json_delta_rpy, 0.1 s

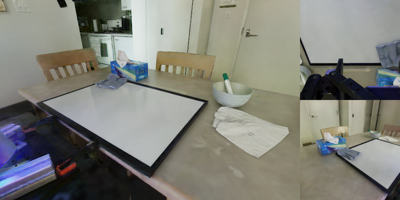R 326 62 361, 21 -12 -97, 8 99 -10, 88. Camera 38 -447 304, 72 53 -44, 59 -81 0

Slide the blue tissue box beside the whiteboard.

{"arm": {"position": {"x": 13.2, "y": 8.0, "z": 8.6}, "rotation": {"roll": -0.2, "pitch": 0.4, "yaw": 2.9}}}
